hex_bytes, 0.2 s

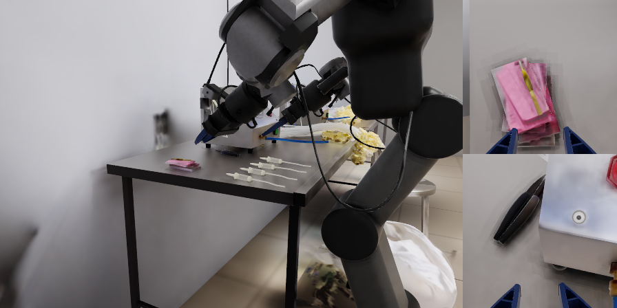R 121 189 1162, -77 61 15, 24 6 97, 26. L -81 179 962, -64 62 46, 59 1 81, 30. Camera 265, 0 22 98, 100 0 0

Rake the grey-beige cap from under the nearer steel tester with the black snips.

8027458FB729749866BF48027FE803800800800B1C
